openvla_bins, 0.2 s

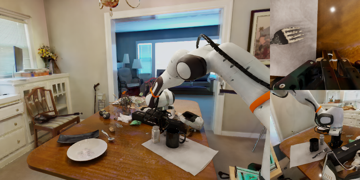R 198 295 1102, 7 97 23, -66 -13 74, 14. Camera 519, -1 -98 -19

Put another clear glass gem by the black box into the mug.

129 118 124 128 129 128 0
